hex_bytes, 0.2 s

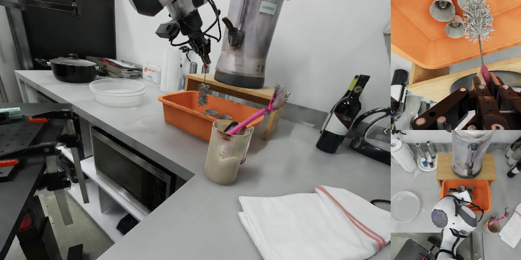R 48 35 682, 55 78 31, -46 -3 89, 9. Camera 299, 6 42 91, 99 -14 0

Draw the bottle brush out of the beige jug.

80480580480280A806FF4
